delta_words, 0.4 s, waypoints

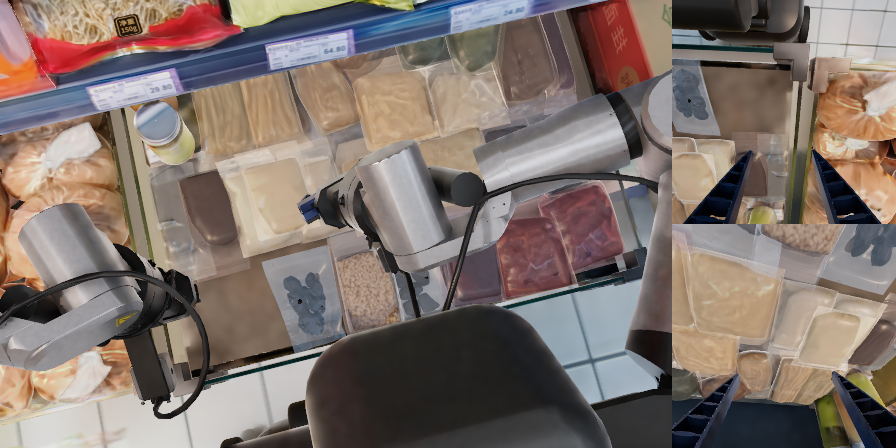R 6 957 230, -22 92 32, -86 -3 -51, 90. L -223 942 54, 6 100 -8, -96 3 -29, 57. Camera 1099, 0 98 17, 100 0 0

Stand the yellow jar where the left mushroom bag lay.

R left 116 up 5 away 14 tipaway 11 ccw 6 tipleft 7 open 1 L left 109 up 22 near 2 tipaway 1 ccw 1 open 1
